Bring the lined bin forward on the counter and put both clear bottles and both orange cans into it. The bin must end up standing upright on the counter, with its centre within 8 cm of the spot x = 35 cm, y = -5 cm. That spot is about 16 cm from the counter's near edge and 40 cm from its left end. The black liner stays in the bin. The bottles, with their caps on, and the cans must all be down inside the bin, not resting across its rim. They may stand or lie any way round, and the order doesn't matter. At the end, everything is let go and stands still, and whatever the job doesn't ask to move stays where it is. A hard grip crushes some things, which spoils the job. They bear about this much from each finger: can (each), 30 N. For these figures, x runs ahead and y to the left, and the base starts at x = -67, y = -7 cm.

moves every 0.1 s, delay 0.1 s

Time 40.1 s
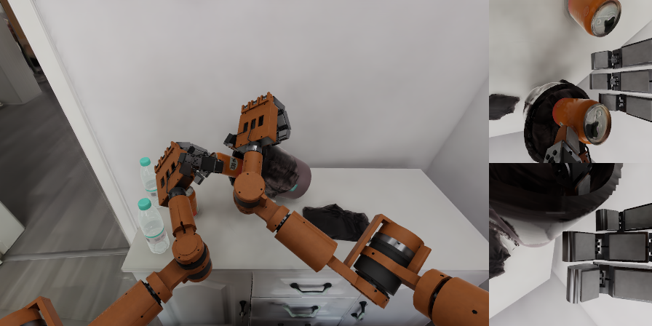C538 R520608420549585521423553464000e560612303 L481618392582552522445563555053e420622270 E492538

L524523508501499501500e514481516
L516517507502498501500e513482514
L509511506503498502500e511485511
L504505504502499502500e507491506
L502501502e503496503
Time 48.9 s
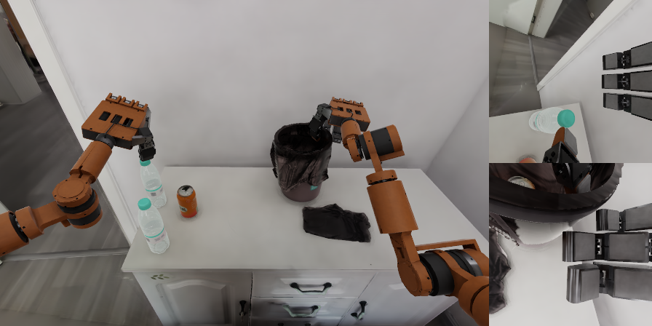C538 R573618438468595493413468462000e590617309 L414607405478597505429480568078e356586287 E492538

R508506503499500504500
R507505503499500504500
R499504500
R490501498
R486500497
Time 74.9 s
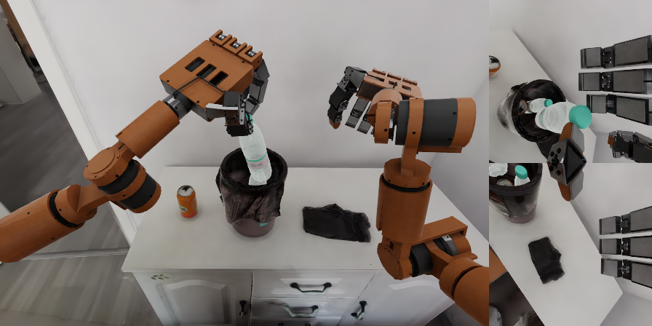C538 R569578393462593501408463485063e579609314 L502570375503597525491475596027e386587299 E492538

L525587519488501510500e530513498
L520581513490501511500e528511497
L516564507492501508500e523508497
L510539502495501505500e515505498
L504515500e506502499
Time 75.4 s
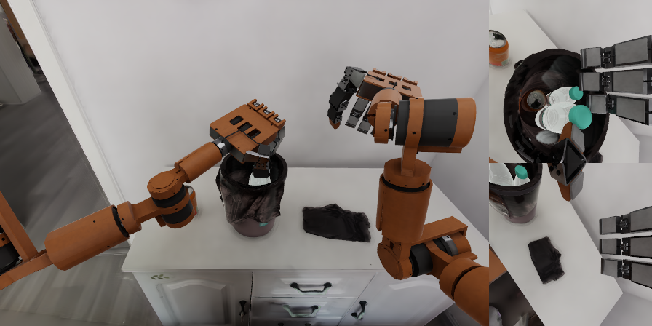C538 R569578393462593501408463485063e579609314 L511608381487599509495490599027e398592298 E492538

L502503500
L500500500
hold
hold
hold
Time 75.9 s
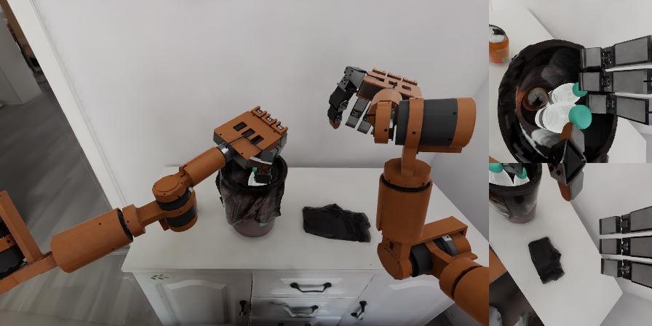C538 R569578393462593501408463485063e579609314 L511609380487599508495491599027e399592297 E492538

L500500500500500500532
L500500500500500500532
L500500500500500500509
hold
hold
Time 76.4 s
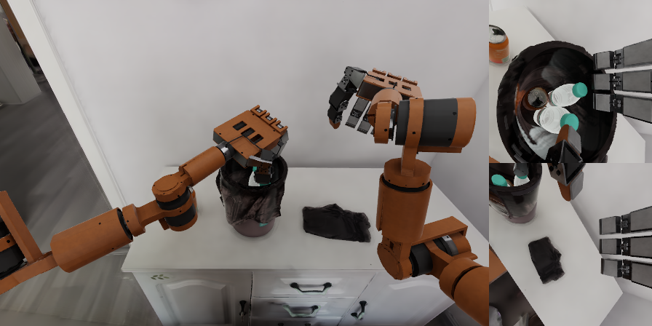C538 R569578393462593501408463485063e579609314 L511608381488599508495491599058e399592297 E492538

hold
hold
hold
hold
hold
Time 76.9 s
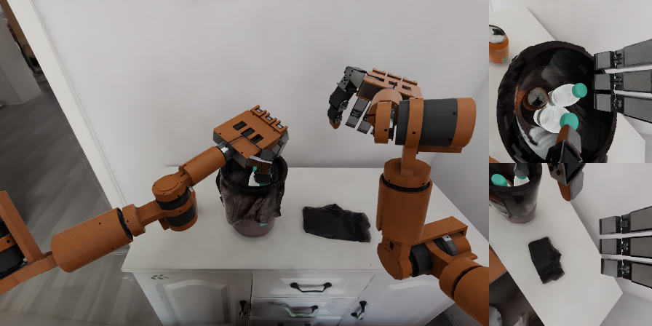C538 R569578393462593501408463485063e579609314 L511608381488599508495491599057e399592297 E492538

hold
hold
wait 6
L496497503500498499500e499501499
L485491509501493499500e497505497
L469486515502487499500e494510495
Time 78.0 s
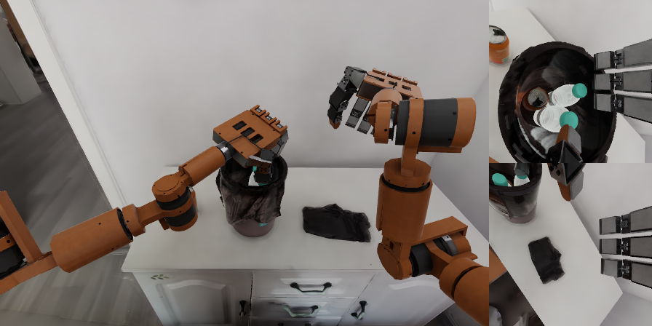C538 R569578393462593501408463485063e579609314 L510606382487599510491489599057e399594297 E492538

L452482519502482498500e490514493
L438483520502478498500e489517491
L429485516500476499500e489518490
L425489510499477500500e489517490
L431494503498480500500e489515490
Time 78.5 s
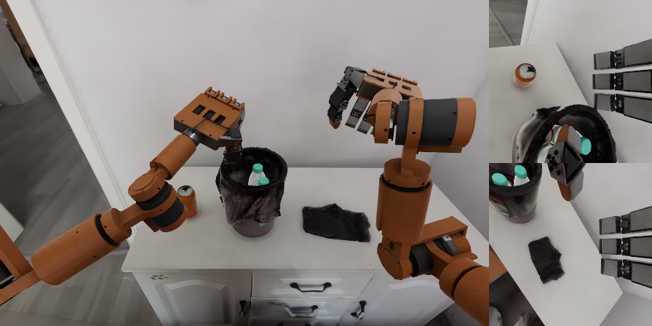C538 R569578393462593501408463485063e579609314 L478597391486599507454487588057e395600293 E492538

L443499499497484501500e492511492
L465500498498490501500e496507495
L487500498499496500500e498503498
L498500500
hold
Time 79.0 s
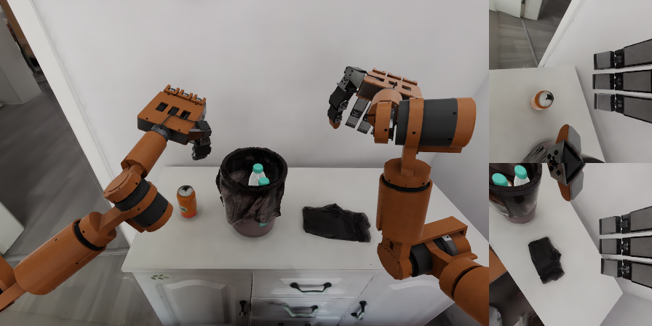C538 R569578393462593501408463485063e579609314 L460597391483599501440489579058e392605290 E492538

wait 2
L497505500e498503497
L490518503500497499500e497510492
L482534504500493499500e496518485
L474548503500491500500e495524479
L474556500501492501500e493528474
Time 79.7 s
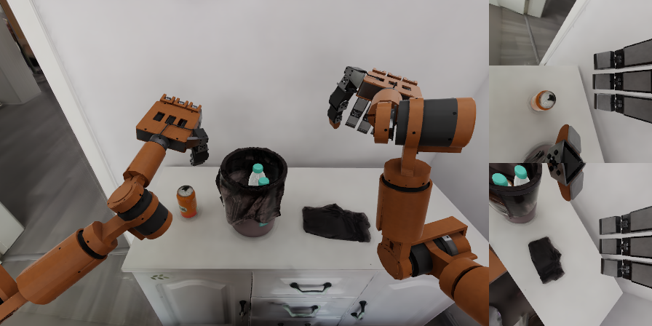C538 R569578393462593501408463485063e579609314 L454608392486599501434490574058e390611285 E492538

L476558496501494502500e493527472
L480554492500496503500e494523474
L485545491500497503500e496518478
L492528493e498511486
L497511497e499504495
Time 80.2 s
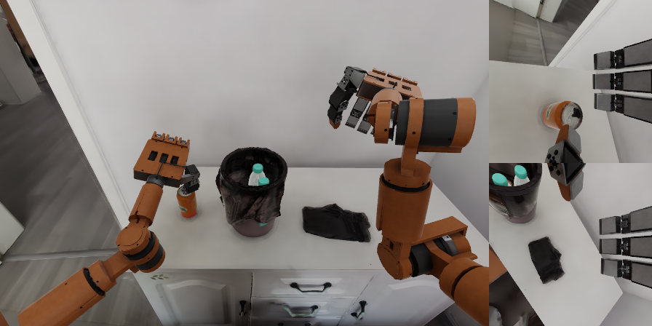C538 R569578393462593501408463485063e579609314 L446633389483599500429488569058e388621274 E492538

L499503499
hold
hold
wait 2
L500499500500500500532
L500499500500500500532
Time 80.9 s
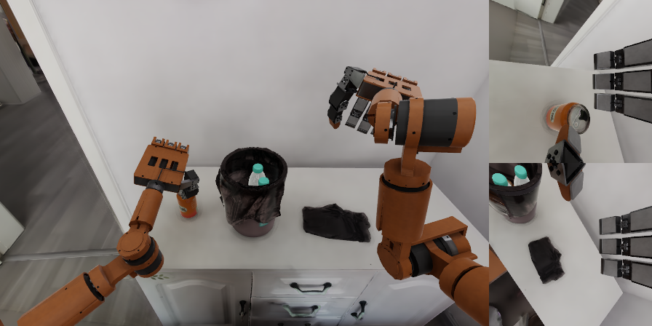C538 R569578393462593501408463485063e579609314 L445634388483599500429488569080e387622273 E492538

L501500500500500500510
hold
hold
hold
hold
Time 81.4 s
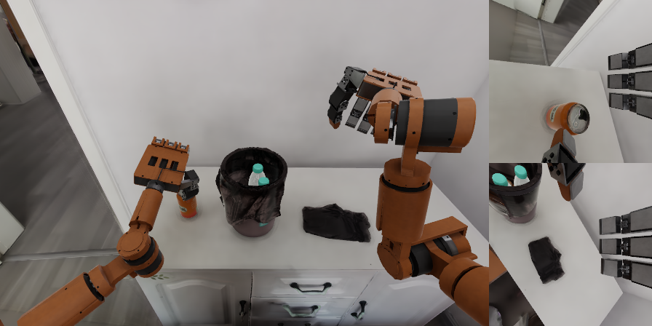C538 R569578393462593501408463485063e579609314 L445634388483599500429488569090e388622272 E492538

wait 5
L500511501e502502497
L502534501e506507492
L503540500e507508491
L502522499e505504495
L501504500
hold
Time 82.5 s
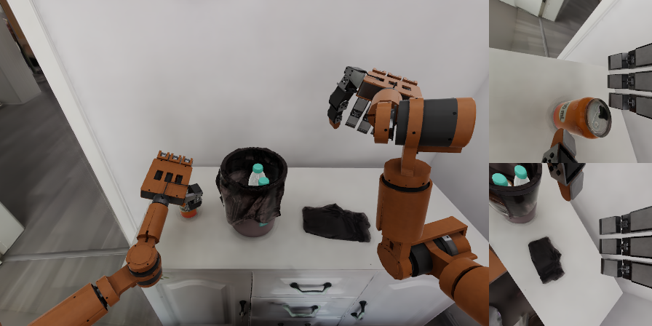C538 R569578393462593501408463485063e579609314 L447646388482598500430487570090e389624270 E492538

hold
hold
L500500500500500500464
L500500500500500500464
hold
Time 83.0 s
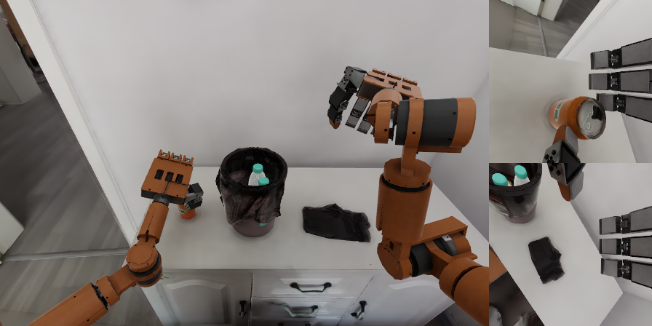C538 R569578393462593501408463485063e579609314 L447646388482598500429487570055e389624270 E492538

hold
hold
hold
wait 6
L502491503e503498504
L507466511502498499500e509491514
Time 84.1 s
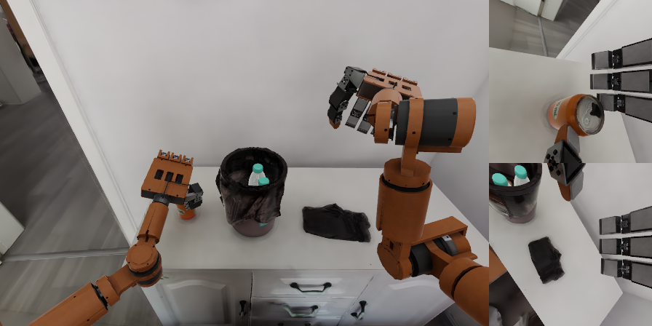C538 R569578393462593501408463485063e579609314 L447645389482598500429488570053e391622273 E492538

L514435519504497497500e516481526
L523411520505498495500e522472534
L531400514505500495500e526465537
L537398505503502496500e529459537
L541404495502505498500e529457533
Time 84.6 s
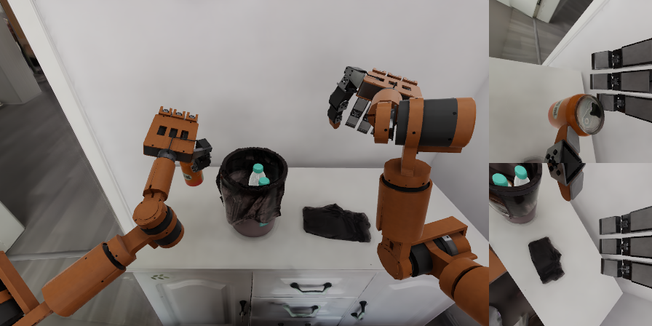C538 R569578393462593501408463485063e579609314 L459601396487599506427486567053e401610286 E492538

L541419487501507500500e526460525
L534439485500506501500e521467518
L522463489500504500500e513479510
L509486495e504492503
L502497499
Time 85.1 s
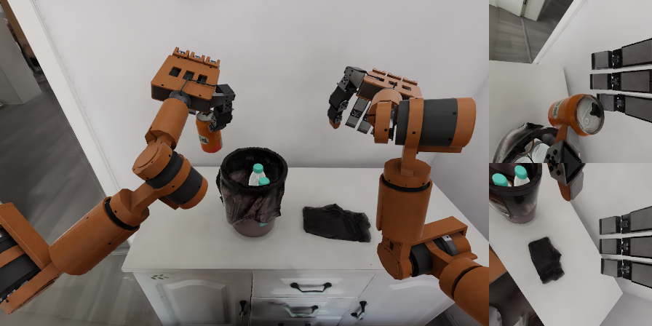C538 R569578393462593501408463485063e579609314 L474573391487599509434485573053e411595295 E492538

hold
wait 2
L518501492500503502500e504497501
L556504473501509506500e516490501
L580506457503513508500e524486501
L566503462504511507500e520488500
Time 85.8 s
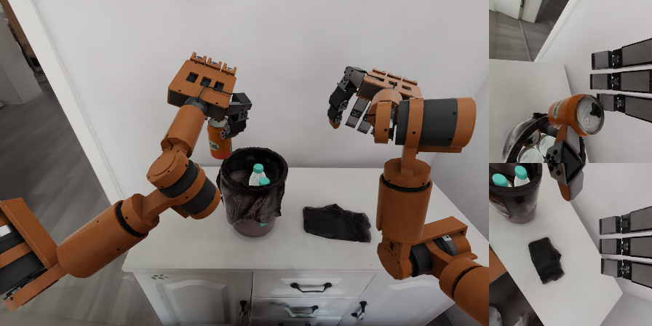C538 R569578393462593501408463485063e579609314 L492576381482598512443479579053e414593296 E492538

L527501483502505504500e509494500
L505500497
hold
hold
hold
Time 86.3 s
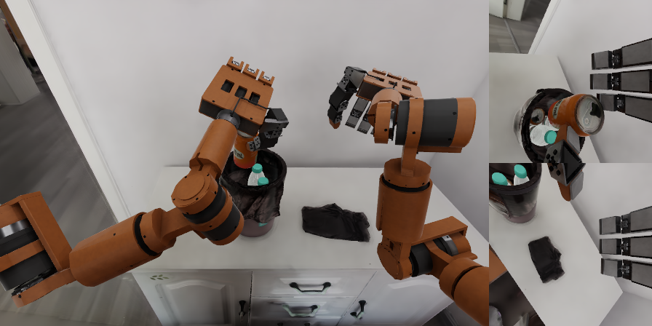C538 R569578393462593501408463485063e579609314 L500576376479597515448476582053e418592295 E492538

L499530507496500500500e497509496
L495588517488500502500e492525489
L492603515486499504500e491528487
L495556505493499503500e496515493
L498513501
hold
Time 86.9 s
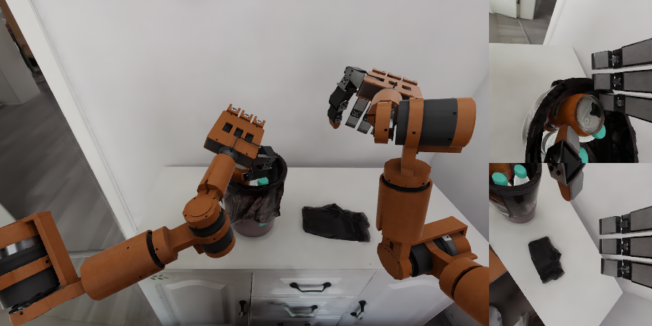C538 R569578393462593501408463485063e579609314 L496607382475597501446486583053e416599292 E492538

hold
hold
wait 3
L500500500500500499526
L500500500500500500526
L500500500500500500506
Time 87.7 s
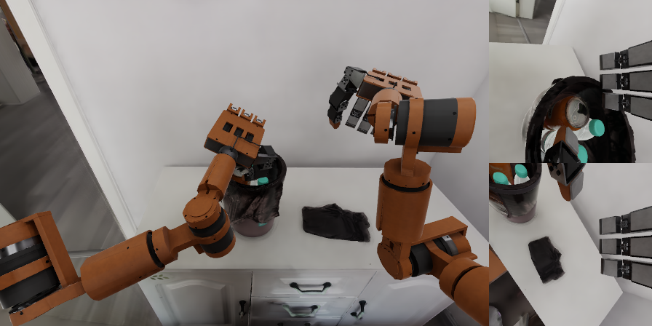C538 R569578393462593501408463485063e579609314 L497606382476597501447486583080e416599292 E492538

hold
hold
hold
hold
hold
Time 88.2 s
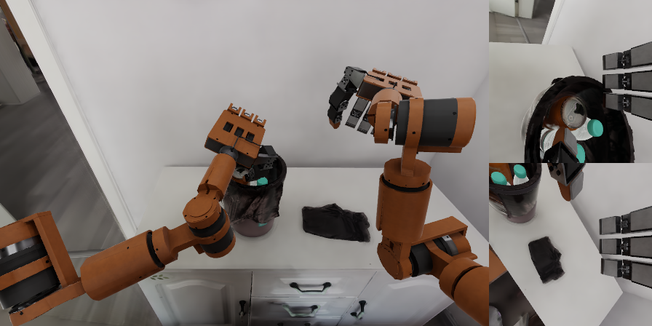C538 R569578393462593501408463485063e579609314 L497606382475597501447486583078e415598293 E492538

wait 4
L493492501500499500500e498498502
L476474501501494500500e495493505
L458456499501488499500e493488508
L445446493501485499500e491485510
L443448487500486499500e490484510
L452459484499488500500e491486509
